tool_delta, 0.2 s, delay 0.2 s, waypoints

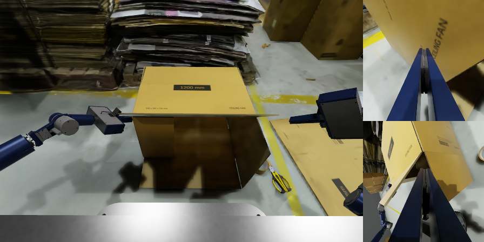R 406 463 411, -61 66 45, 57 75 -34, 0. L -248 628 560, 55 61 56, 71 0 -70, 0. Base. Camera 924, 0 75 66, 100 0 0

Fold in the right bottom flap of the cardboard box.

R513530509488512442500 L500500500500500500500 B500500500
